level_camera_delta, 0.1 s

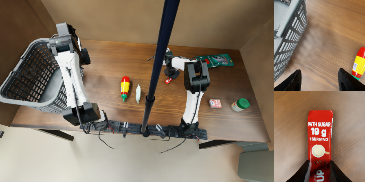R 293 863 586, 32 93 21, 74 -10 -67, 26. L -271 554 455, -15 89 43, 94 0 33, 46. Camera 881, 2 88 47, 100 -2 0

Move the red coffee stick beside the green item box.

R535479509507514498474 L500500500500500500501
